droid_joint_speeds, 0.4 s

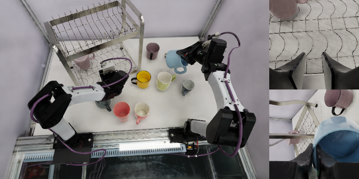R joints -11 69 54 -11 -31 50, 369 -269 263, 87 35 -36, -13 -53 -84, 7. L joints -50 95 49 3 -66 -38, 345 128 125, 89 36 -27, 36 -93 -4, 30. Camera -155 -4 857, 47 -3 -88, -6 -100 0

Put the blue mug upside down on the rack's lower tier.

[0.72, -0.44, -0.48, 1.11, 0.36, 0.72, 1.00, -0.14, -0.05, 0.25, -0.95, 0.13, -0.70, 0.66]
